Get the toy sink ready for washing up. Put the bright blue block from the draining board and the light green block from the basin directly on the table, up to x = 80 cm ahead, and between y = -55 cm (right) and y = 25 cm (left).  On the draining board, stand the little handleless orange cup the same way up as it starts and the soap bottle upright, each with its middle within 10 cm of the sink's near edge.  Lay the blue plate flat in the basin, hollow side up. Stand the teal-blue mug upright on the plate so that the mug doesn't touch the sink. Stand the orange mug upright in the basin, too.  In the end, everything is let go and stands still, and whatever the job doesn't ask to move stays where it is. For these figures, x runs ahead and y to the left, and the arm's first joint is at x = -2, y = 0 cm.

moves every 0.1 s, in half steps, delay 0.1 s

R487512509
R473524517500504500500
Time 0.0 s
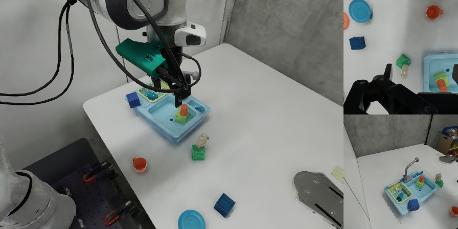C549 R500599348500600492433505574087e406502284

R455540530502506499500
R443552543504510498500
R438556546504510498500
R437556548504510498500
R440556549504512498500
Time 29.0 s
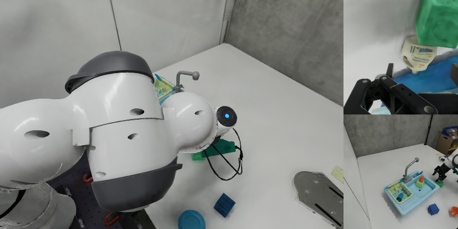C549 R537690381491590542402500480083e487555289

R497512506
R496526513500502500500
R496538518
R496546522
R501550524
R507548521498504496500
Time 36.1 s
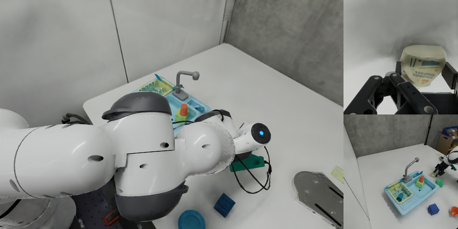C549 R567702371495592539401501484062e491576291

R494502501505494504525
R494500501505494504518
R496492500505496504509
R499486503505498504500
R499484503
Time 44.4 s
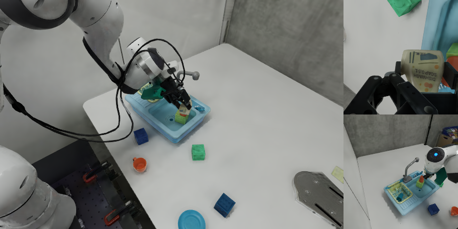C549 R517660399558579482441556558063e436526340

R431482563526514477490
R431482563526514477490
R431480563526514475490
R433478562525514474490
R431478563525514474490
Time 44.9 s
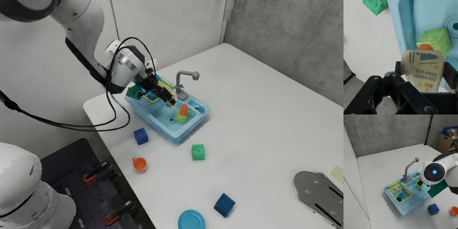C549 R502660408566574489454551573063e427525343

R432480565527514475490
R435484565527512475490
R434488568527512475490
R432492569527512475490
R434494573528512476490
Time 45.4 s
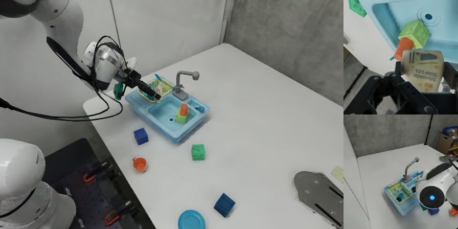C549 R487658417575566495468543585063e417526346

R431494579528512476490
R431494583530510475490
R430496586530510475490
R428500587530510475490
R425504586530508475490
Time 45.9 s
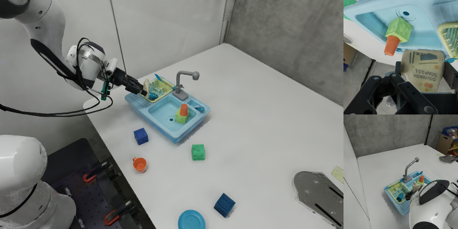C549 R472657425582557499480529594063e408529349

R425508586529508478490
R437526578529508478490
R447540568527508482490
R461550559523508484490
R474544550518506486490
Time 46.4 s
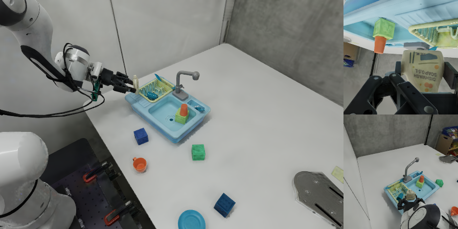C549 R459660433588547505488513598063e399536354

R485540544512504489490
R491534539511502490490
R493530535509502491490
R492526533507500492490
R492520533505500493490
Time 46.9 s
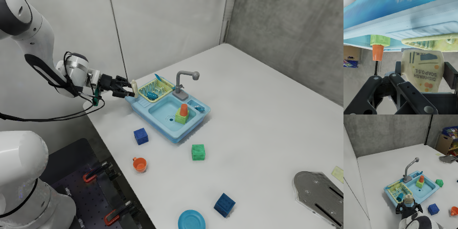C549 R458667435590543505492506599063e396544358

R492518533503498494490
R492518533503498494490
R492518531
R492516531
R492512531
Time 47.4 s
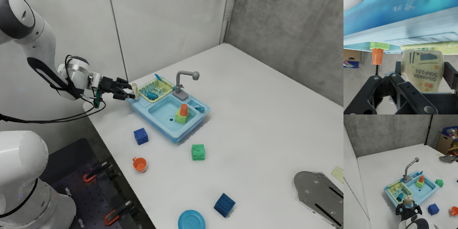C549 R458670435591542505492504600063e395547360

R492508531
R492504531
R493502531
R493502526
R494502519
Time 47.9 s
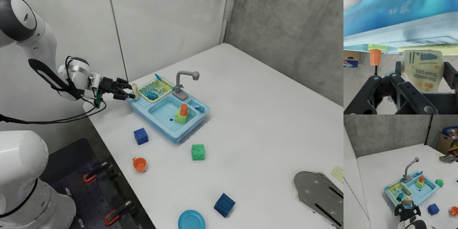C549 R457671437591541506492503600063e395549361

R497502511
R498502505
hold
hold
R501498497
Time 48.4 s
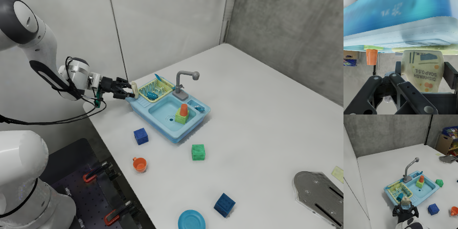C549 R456672440592539507491503600063e394552362

R500498496
R502504495
R504510491
R504510491
R503510492
R503508494
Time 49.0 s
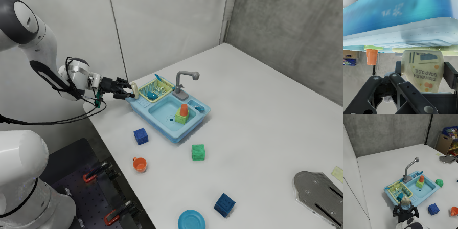C549 R457672440592539507491504600063e394552362

R502506495
R502506495499500503515
R502504495499500503515
R502504495499500503515
R501504497501500502509
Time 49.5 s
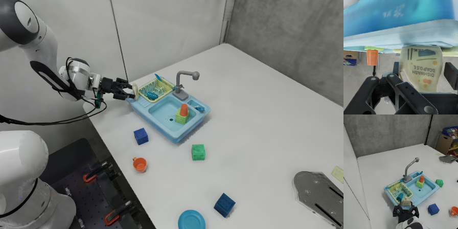C549 R457673439592539506491504600073e394552362

R501504497
hold
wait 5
R481492499
R464482496
R445454495500500504500
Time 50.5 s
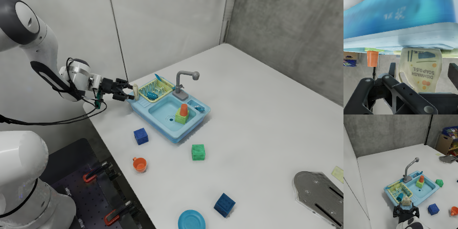C549 R456673439591540507491504600077e395551361

R433426492500502509500
R449384488499502519500
R467352481494504528500
R500338470492504533500
R521340462492502540500
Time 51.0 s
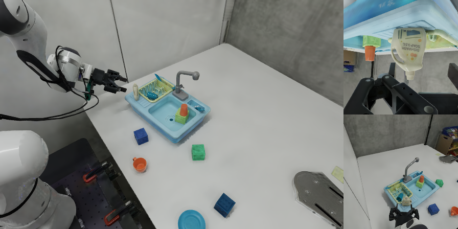C549 R448660442588547508490502599077e396540356

R550390449492502540500
R568440440491500539500
R573482437492500536500
R574514439492500533500
R571526445493500531500
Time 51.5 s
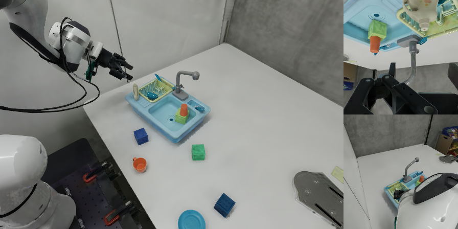C549 R460642436575565507489501599077e408522342

R571530450493500531500
R547520464493500522500
R550518467495500521500
R553518468496500522500
R565522464496500527500
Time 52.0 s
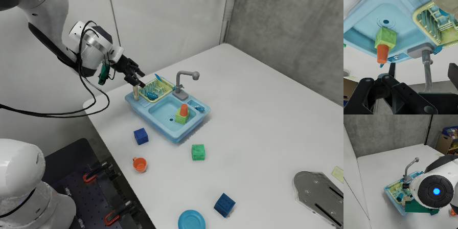C549 R473648429565576506489502599077e417520339

R552514471497500520500
R559514471497500520495
R559518471496500522495
R567524469496500527500
R553520477497500520500
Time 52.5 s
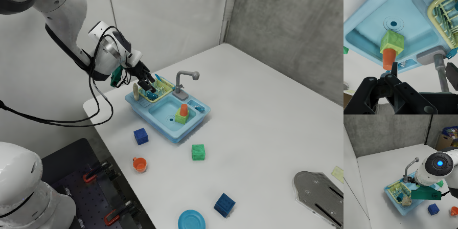C549 R485651424554584505489501599072e424520337

R556524478497500520500
R556532478496498522500
R565538477496498527500
R553530486498498522500
R563530487499498519500
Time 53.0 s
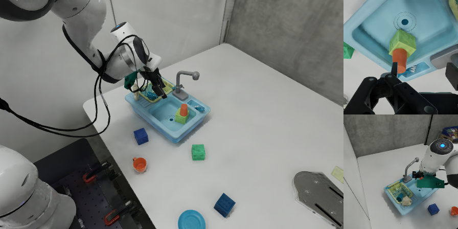C549 R497655417542591503489501599072e433521335

R562530493499498519500
R560532494499498521500
R549528499499500516500
R544528502498500514500
R535526507498498513500
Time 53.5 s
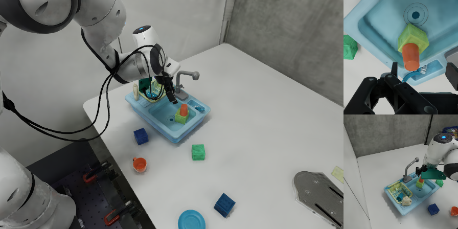C549 R508658412532595503489500599072e442523333

R531524507498498513500
R528522506498500513500
R524520503497500511500
R520518503496500509500
R517516502496500509500
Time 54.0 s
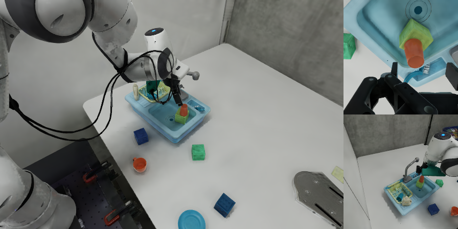C549 R513660412527596505488499599072e447525333

R514516502496500509500
R515518499494500510500
R513516500493502508500
R510516502495502507500
R505514504494502505500
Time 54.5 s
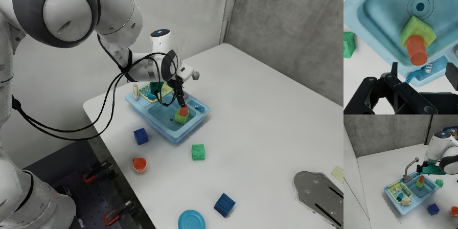C549 R516661411525597505488498599072e449527332

R502512504494500505500
R499512503494500505500
R501510502494500505500
R502510504496500505500
R502508504
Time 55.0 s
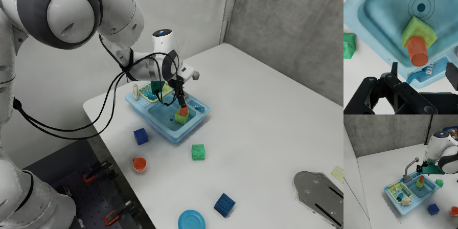C549 R516662411523597504488499599072e450527333

R501504502
hold
hold
hold
hold
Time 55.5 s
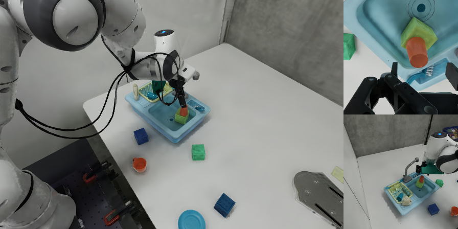C549 R517663412522598503488500599072e450529334

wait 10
R502516499
R504534500
R504536500
R510546502
R514548506
R518548509
R521544514
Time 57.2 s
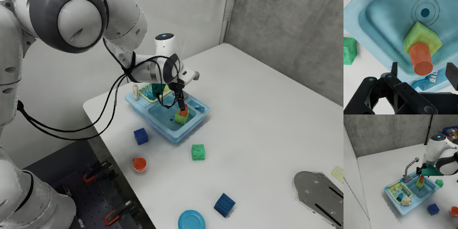C549 R516667410521598501488502599072e451530335

R522540516
R523536518504500495500
R523534518504500495500
R522534516504500495500
R520532517504500495500
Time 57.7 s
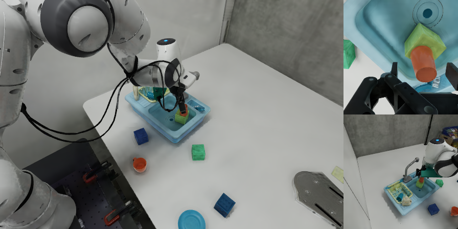C549 R517672410520598501488502599072e453533336

R519528515504500495500
R517522516504500495500
R516518514504500495500
R516516514504500495500
R515514512504500495460
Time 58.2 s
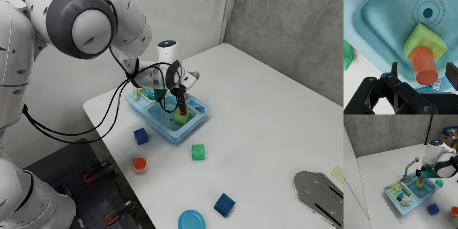C549 R517674410520598501488502599072e454535337

R515516512504500495460
R513514511503500496460
R509512509503500496460
R505506506501500497460
R504500503501500497461
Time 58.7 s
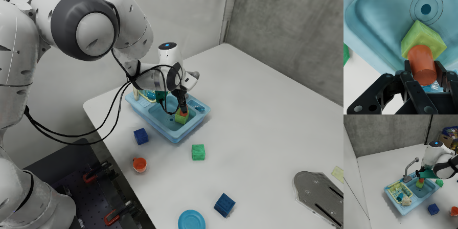C549 R519676412522598503488500599037e454536338

R502498499499502498464
R499498498500502500464
R499498498500500500464
hold
hold
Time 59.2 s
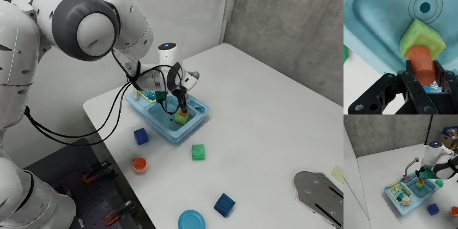C549 R519676412522597503488500599035e454536339

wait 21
R497480499500502500490
R497462499
R471448506500516500490
R446442513498528501490
R439454509497530504490
R420468515495534503490
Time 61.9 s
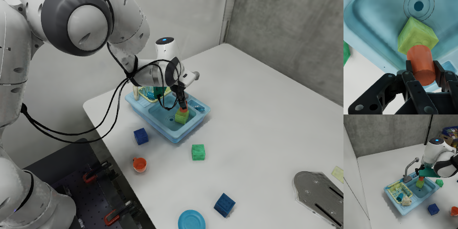C549 R517669414524597503493498600035e451533338

R412482517495536503490
R413492514496538502490
R409494516496540502490
R409494516496542502490
R415492515496540502490
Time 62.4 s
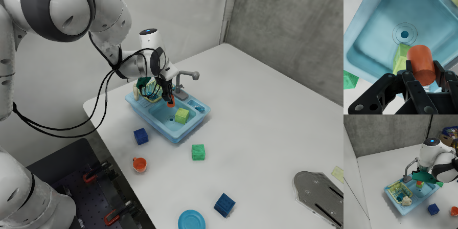C549 R501667419522597499512498599035e443529340

R414490517496542500490
R413490518496542500490
R416490517496540500490
R414490520496540500490
R418488520496540500490
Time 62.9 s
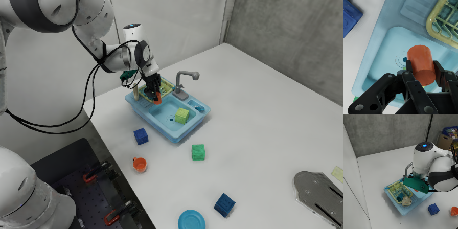C549 R484666423521598494534499594035e435528343

R427490520497538499490
R439498518497534499490
R453506518497532499490
R464510514496528502490
R480518513496520502490
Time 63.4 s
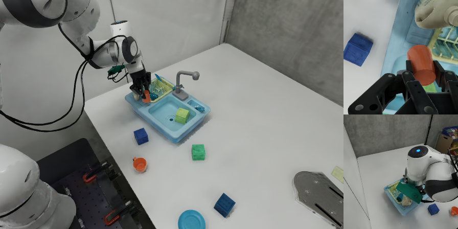C549 R471666425520598490550499587035e429528345

R491524514496514500490
R498530513496512500490
R498530514496510500490
R499530516497508499490
R500530518497508499490
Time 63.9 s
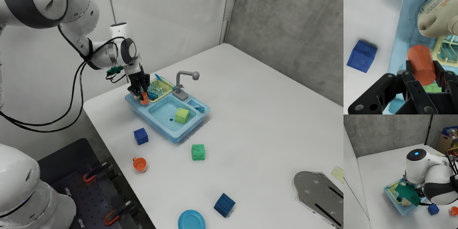C549 R470668425519598488554500584035e429529346

R499530519497508499490
R499524521500506500490
R499520521500506500490
R500514522500506500490
R500512522502506499490
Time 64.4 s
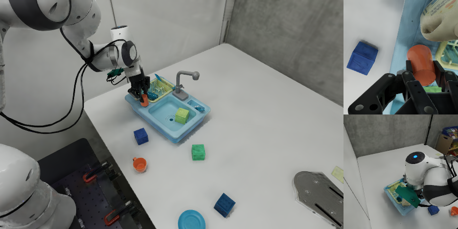C549 R469671424518597487555501584035e429530347

R500512522502506499490
R499512521500506500490
R499512519
R498510514
R501506506
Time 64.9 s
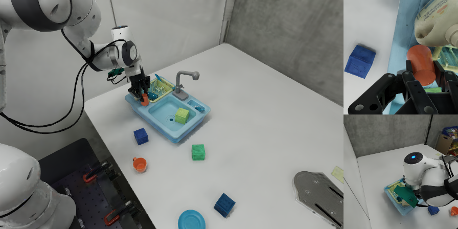C549 R469672427518598488556500583035e429532349

hold
R502496495
R501494493
R499494494
R497494495
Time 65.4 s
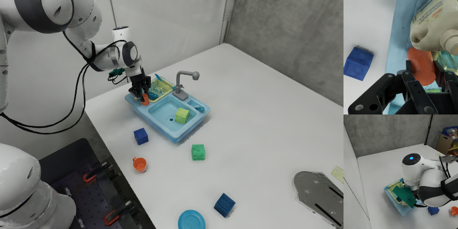C549 R470673428518597487557500582035e428533350

R497494495
R498494496
R496494497
R496494497
R496494497
R496496497
R496498497
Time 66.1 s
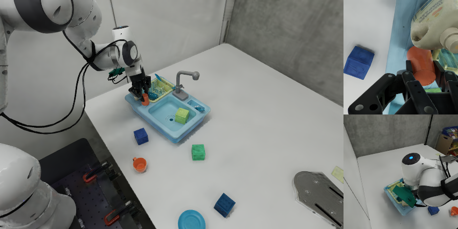C549 R470672427518597487557501582035e428533350

R496500497
R495502496
R497502495
R498502496
hold
hold
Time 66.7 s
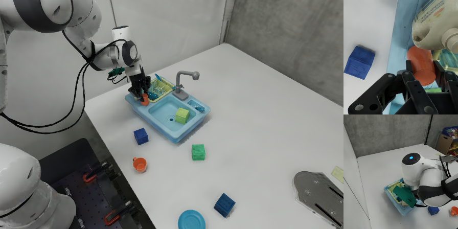C549 R469672427518597486557501582035e428533350

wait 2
R502502499
R502506499
R502506499
R503504501
R504504503
R504502503
R504502503502500499524
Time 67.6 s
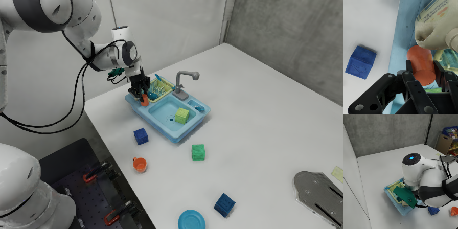C549 R469673426518597486557501582035e428533350

R504502503502500499524
R504502503502500499524
R504502503502500499518
R504502503502500499508
R503502501
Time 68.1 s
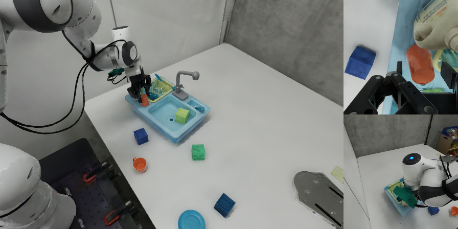C549 R469673427518597486557501582060e428533350

hold
hold
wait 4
R504482498
R506464495
R505446493501486502500
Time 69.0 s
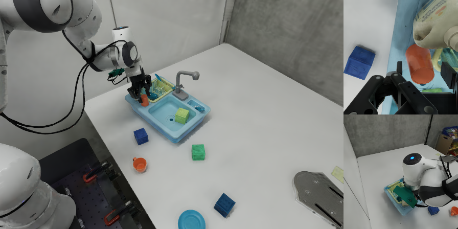C549 R470672427518597487557500582060e429532349

R504434491500472504500
R516446483499458507500
R526462477497450508500
R538486473497446508500
R543502475500442509500
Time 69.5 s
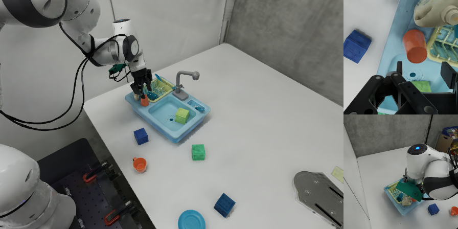C549 R474664426518598491541501591060e430528344

R544512477500442509500
R544514480499442507500
R543512482501442506500
R542512485501440506500
R543514487502440504500
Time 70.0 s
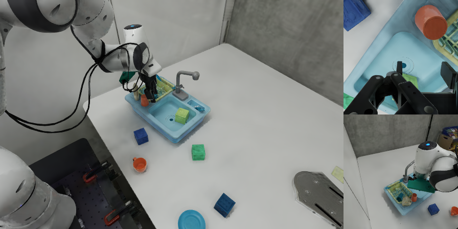C549 R483666422516599497507501600060e437527341

R544516486502440504500
R545518488502440504505
R545522488501442502505
R546524489503442501505
R545524492503442501500
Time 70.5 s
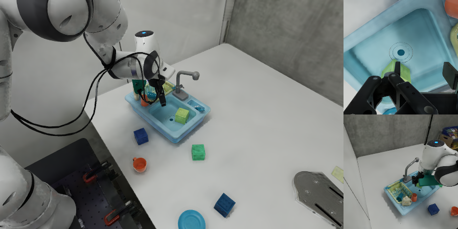C549 R493668418514599504471500596065e445527337

R545524492503440501500
R547524491503440501500
R548524493504442498500
R551524494505442497500
R550524497505442497500
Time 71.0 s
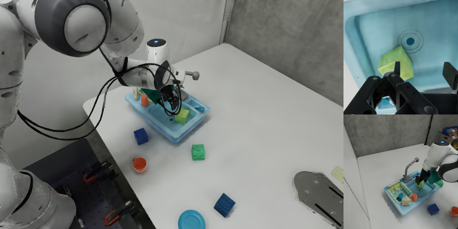C549 R502671414512599511440499580065e453530332

R549524499505444497500
R539520505504458498500
R536518508504462498500
R533516512503466496500
R532514513504468495500
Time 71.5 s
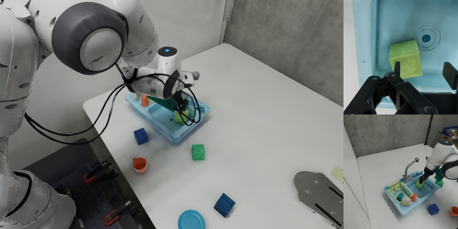C549 R509674411510598516420499559065e461533327

R531514511505472497500
R524512512504480498500
R523512510504482498500
R524512512504480498500
R524512512504478498500
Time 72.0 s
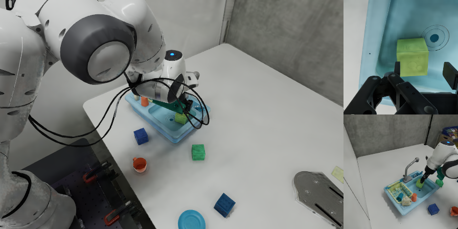C549 R512675410509598519412499548065e465535325

R525512509504480498500
R522512511502486499500
R515510512502490499500
R510508515502494499500
R508506516
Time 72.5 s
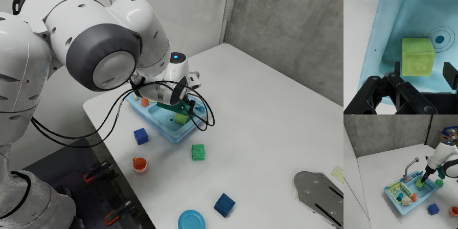C549 R515676409509598520409500541065e467536323

R510506515
R510506515
R510506511
R508506507
R505504502
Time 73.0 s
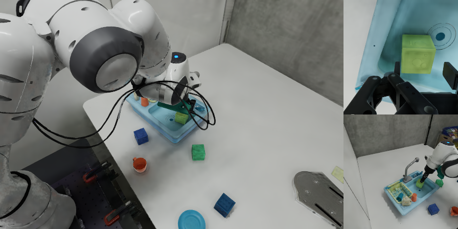C549 R515676411509597521408500539065e468537324

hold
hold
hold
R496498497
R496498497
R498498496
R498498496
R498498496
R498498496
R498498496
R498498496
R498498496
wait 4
